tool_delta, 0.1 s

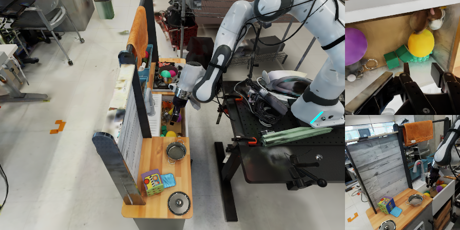R 13 870 687, -27 93 -26, -11 -30 -95, 40. Camera 895, 1 77 64, 100 -1 0

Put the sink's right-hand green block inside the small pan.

R481476514494497500501
